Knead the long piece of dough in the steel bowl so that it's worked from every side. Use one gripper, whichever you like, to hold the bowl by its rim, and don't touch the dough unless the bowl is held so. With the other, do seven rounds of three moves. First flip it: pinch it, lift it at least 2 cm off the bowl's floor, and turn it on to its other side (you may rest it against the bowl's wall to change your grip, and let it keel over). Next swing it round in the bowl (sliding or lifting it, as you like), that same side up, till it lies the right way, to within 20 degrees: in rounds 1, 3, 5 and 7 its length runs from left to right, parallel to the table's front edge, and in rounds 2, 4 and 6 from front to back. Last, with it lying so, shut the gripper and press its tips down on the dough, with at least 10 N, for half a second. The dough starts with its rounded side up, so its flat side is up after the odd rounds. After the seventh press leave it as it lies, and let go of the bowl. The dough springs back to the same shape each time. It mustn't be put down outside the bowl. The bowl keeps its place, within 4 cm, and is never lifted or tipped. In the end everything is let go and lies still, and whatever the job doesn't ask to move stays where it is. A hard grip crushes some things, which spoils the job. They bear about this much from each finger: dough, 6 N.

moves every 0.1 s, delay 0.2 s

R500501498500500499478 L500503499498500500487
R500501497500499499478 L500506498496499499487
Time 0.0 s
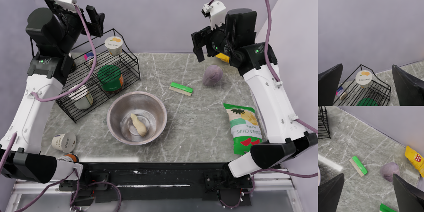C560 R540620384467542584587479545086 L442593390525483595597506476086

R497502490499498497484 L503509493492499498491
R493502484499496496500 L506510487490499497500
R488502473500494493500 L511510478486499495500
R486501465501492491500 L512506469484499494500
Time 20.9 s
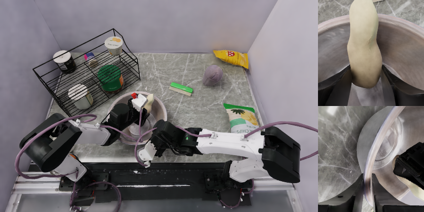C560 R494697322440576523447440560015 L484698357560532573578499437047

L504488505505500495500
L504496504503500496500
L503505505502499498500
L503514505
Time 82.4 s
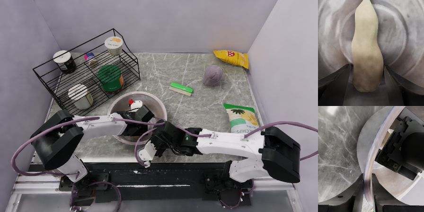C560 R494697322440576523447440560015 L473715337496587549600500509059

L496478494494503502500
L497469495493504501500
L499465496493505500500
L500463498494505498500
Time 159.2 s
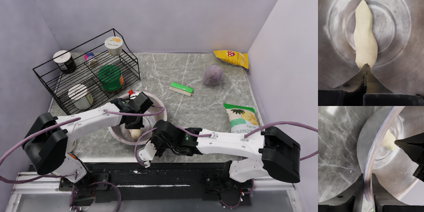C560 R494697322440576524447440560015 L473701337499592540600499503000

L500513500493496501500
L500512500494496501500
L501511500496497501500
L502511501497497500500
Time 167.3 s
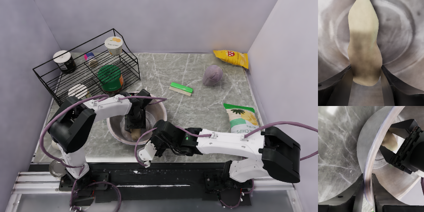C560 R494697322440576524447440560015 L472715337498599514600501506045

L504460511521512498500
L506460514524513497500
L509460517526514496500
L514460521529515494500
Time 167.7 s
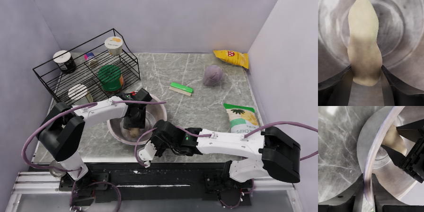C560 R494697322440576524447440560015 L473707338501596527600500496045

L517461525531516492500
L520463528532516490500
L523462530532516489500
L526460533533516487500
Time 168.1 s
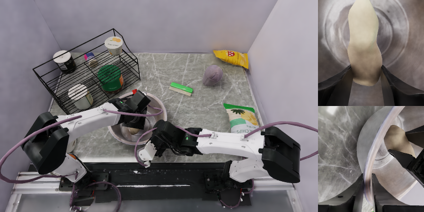C560 R494697322440576524447440560015 L474702340510589545598498481045

L529457535534516486500
L529454536535516484500
L531451536535516482500
L529452535535517481500
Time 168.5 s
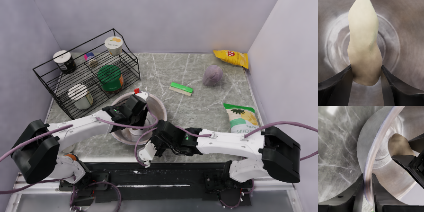C560 R494697322440576524447440560015 L477699345524577559594497466045

L528453534535518480500
L524457533534517480500
L523458531532517481500
L523459528529515482500
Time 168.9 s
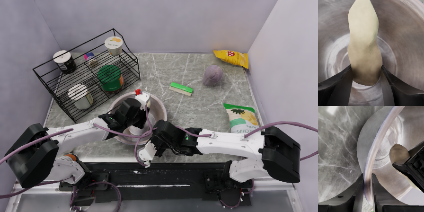C560 R494697322440576524447440560015 L480699350540561568587497451045

L523463526525513484500
L519471522520510488500
L516477519516509490500
L512478516513506492500
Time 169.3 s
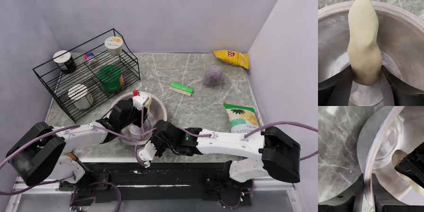C560 R494697322440576524447440560015 L482699354552548571581497442045

L510480514511505493500
L510477512510503493500
L510476511510503493500
L510474511510502493500
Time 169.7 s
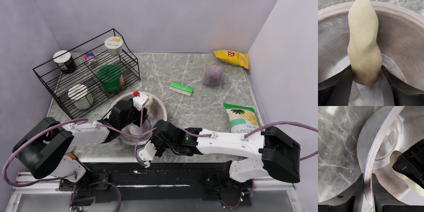C560 R494697322440576524447440560015 L482701355555546570579498439045

L509474510510502493500
L509474510509501493500
L509475510509501493500
L508476510509501493500
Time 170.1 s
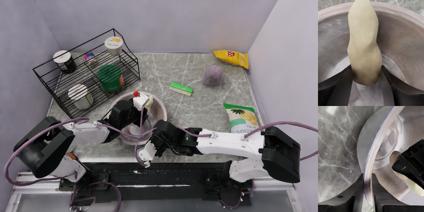C560 R494697322440576524447440560015 L483701355556545570579498438045

L507478509508501494500
L506482508507501495500
L505486506505500496500
L504492505504500497500
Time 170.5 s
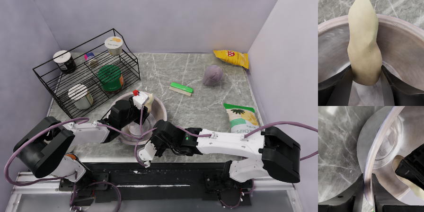C560 R494697322440576524447440560015 L484697357558538572578498437045

L504498505503500498500
L504506506
L504514506
L504520505
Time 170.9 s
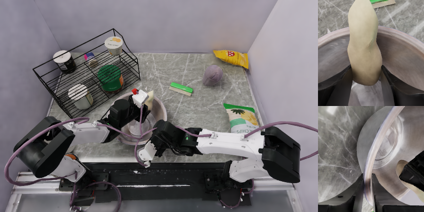C560 R494697322440576524447440560015 L486694359560532573578499437045

L503520504
L502515503
L502513502
L501512501499500501500
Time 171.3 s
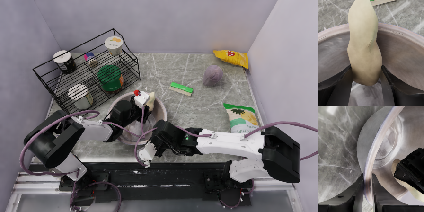C560 R494697322440576524447440560015 L487699360560534573578499437045

L500514500
L499515498497500502500
L499515498497500502500
L499516498496500502500
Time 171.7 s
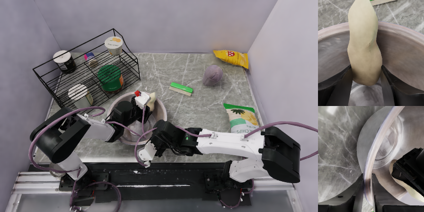C560 R494697322440576524447440560015 L487701361560533573578499437045

L498514498497499502500
L498512498497499502500
L498508498
L498507498498499501516
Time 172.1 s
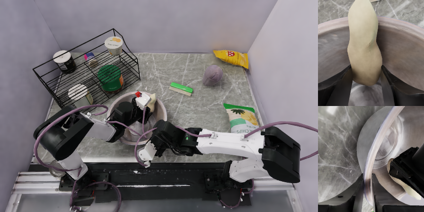C560 R494697322440576524447440560015 L487703361560534572577499437045

L498508498498499502516
L498508498498499502512
L497512496496499503500
L497513496496499503500
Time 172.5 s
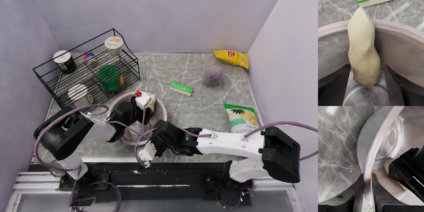C560 R494697322440576524447440560015 L488702362560532573577499437061

L497512496496500503500
L497511496496500503500
L498509496496500502500
L498507496497500502500
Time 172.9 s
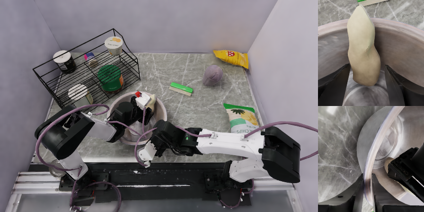C560 R494697322440576524447440560015 L488703361560533573577499437061

L499504497
L499502498
hold
hold
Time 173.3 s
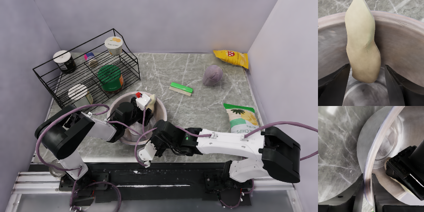C560 R494697322440576524447440560015 L487705361559536572577498437061

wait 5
L501498501
L501498501
L500501500499500500500
L498504499498500502500
L497506497495500504500
L497508495492500506500
L496507495489500508500
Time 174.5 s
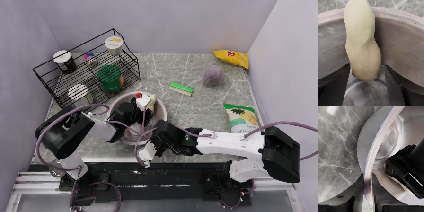C560 R494697322440576524447440560015 L487707360559539571577498437061

L497501497488500509500
L498496499487500511500
L497497497484500513500
L495499495481500516500
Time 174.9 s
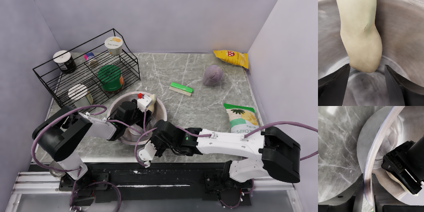C560 R494697322440576524447440560015 L485709358555552566578498437061

L493501493478500518500
L492500492477500520500
L492501490475500520500
L491505489474500522500
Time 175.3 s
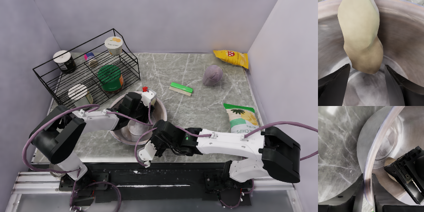C560 R494697322440576524447440560015 L486706360547567557578498438061

L491512487472501523500
L491513487473501522500
L492510487475501520500
L493507489478501518500
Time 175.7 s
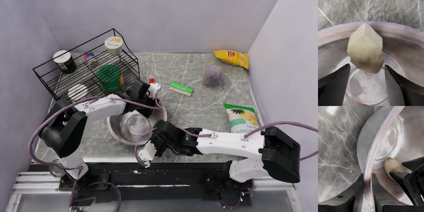C560 R494697322440576524447440560015 L486704362535584543579499439061

L495505490481501516500
L496504491484501513500
L496504491486501512500
L497503493489501509500
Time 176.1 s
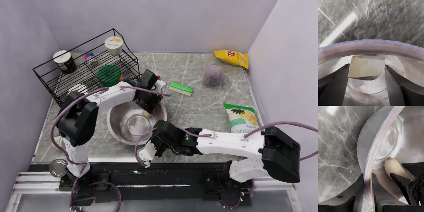C560 R494697322440576524447440560015 L487704363524593529579499439061

L499503495492501507500
L499503494494501505500
L498503494495501504500
L499503495496501503500
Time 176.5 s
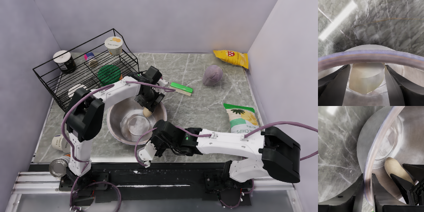C560 R494697322440576524447440560015 L487704363519595523579499439061

L500503496497501502500
L500503497497501502495
L500503497497501502495
L500503497497501502495
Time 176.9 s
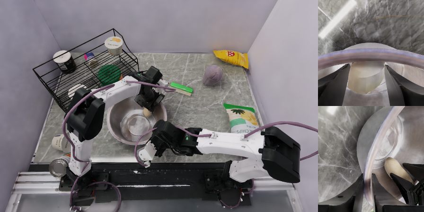C560 R494697322440576524447440560015 L487704363518596522579499439060

L500502497498501501495
L500501497499501501495
L500500498500501500495
L499500499500500500495
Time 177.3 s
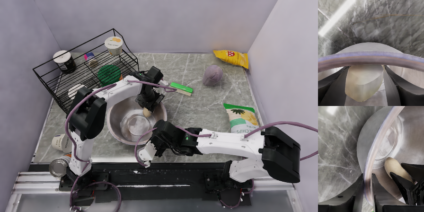C560 R494697322440576524447440560015 L487705362517597520579499438052

L499500500500500500495
L499500501500500500495
L499500501500500500495
L499500501500500500495
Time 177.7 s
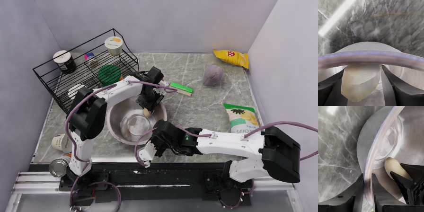C560 R494697322440576524447440560015 L487705362516597520579499438047

L499500501500500500495
L500500500500500500495
L500500500500500500495
L500500500500500500495
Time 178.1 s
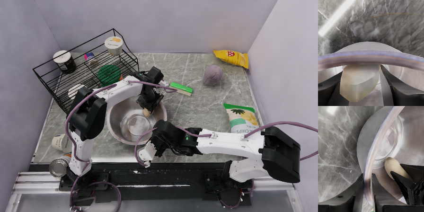C560 R494697322440576524447440560015 L487705362516597520578499438043

L500500500500500500508
L501499501501500499500
L502497502502500499500
L501493502504500497500
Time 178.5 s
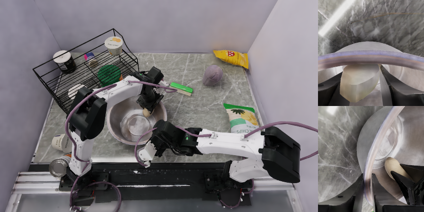C560 R494697322440576524447440560015 L487705362516597520578499438042

L502488502506500495500
L501482502510500491500
L502476502514500488500
L502469502518500485500
L505462505521499482500
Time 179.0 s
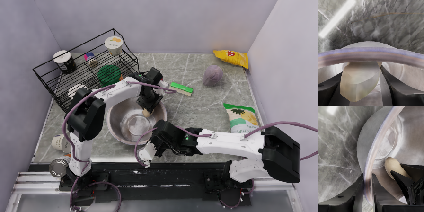C560 R494697322440576524447440560015 L486705360519596523578499438042

L509455511525499477500
L512451514528499474500
L513452516530499472500
L514454518530498471500
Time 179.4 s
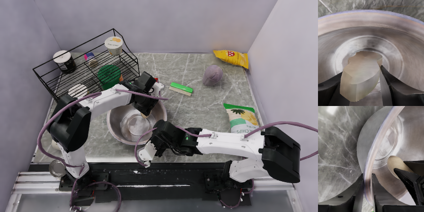C560 R494697322440576524447440560015 L484699357529589536578499437042

L514455518530498470500
L514453518530498470500
L511454515531498469500
L509453512532498468500
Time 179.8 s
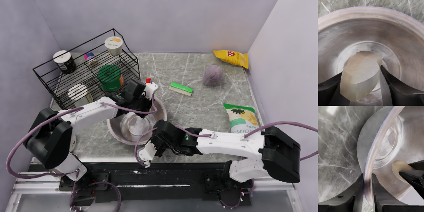C560 R494697322440576524447440560015 L484696356543574552578498437042

L506457508532498466500
L505460505533499466500
L505463504530499468500
L505464504527499471500
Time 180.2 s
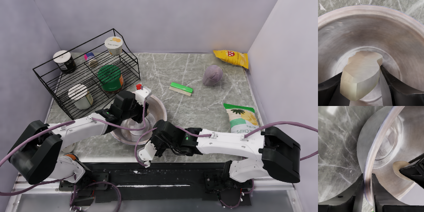C560 R494697322440576524447440560015 L481697354554554565578496438042

L506462506523499476500
L506464508519500480500
L505470507515500484500
L505475506511500487500
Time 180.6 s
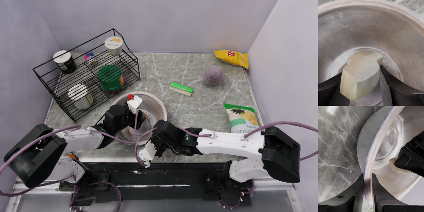C560 R494697322440576524447440560015 L480698351560537571578493438042

L504480504508500489500
L504482504506500490500
L503484503506500491500
L502488502505500492500
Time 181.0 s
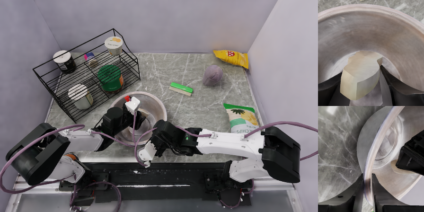C560 R494697322440576524447440560015 L480697352561532573578493438042

L501489501504500493500
L502488502504500493500
L503484503505500492500
L503483503505500492500
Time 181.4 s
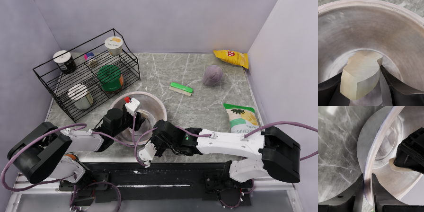C560 R494697322440576524447440560015 L480699351561534572578493438042

L503484503505500492500
L503483504505500492500
L503483504506500492500
L503482504506500492500
L503482504506500492500
L504483505505500493500
L504485505505500495500
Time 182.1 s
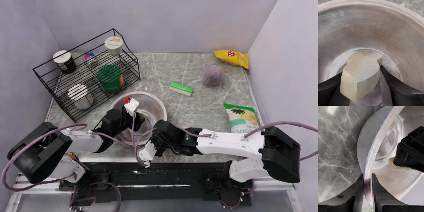C560 R494697322440576524447440560015 L479699350561532572578491438042

L503489503504500497500
L502493502503500498500
L501496501
hold
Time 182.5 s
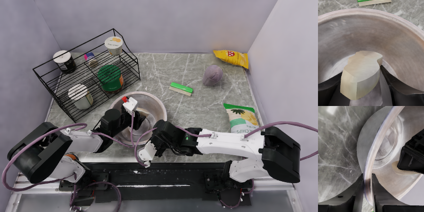C560 R494697322440576524447440560015 L480696352562526573578490438042

hold
L500502499
L500502499
L500502499
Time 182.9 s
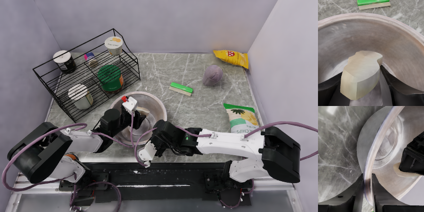C560 R494697322440576524447440560015 L480695352563525574578490438042

L499502499
L499502499
L500502499
hold
L500499501501500500500
L501497502502500499500
L502501503
L503504504503500498500
L503512505
L503517504501500500500
L502515503501500500500
L502511502501500500500
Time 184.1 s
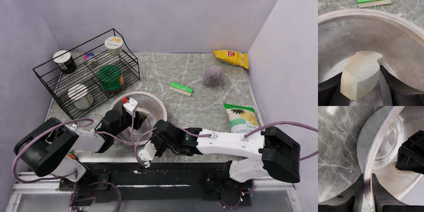C560 R494697322440576524447440560015 L481700352562527573578489438042

L502504502502500499519
L502499502502500499519
L502496502502500499514
hold
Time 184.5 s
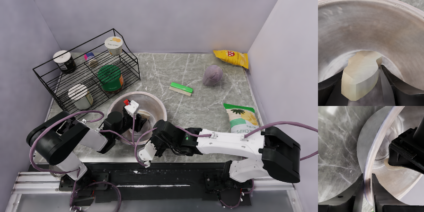C560 R494697322440576524447440560015 L481703353563526574578489438060

L500503500
L500503500
L500503500
L498505498498500502500
L496507496497500502500
L493510492495500504500
L490513488493501507500
L487515483489501510513
L484515481487501513513
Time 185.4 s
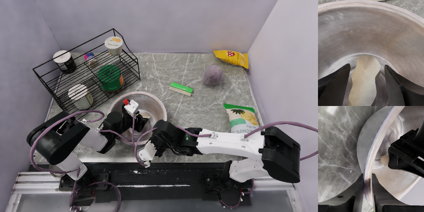C560 R494697322440576524447440560015 L481703352562527573578489438060

L484514482484501516510
L484516483481501519500
L487514487479501522500
L488512489478501523500
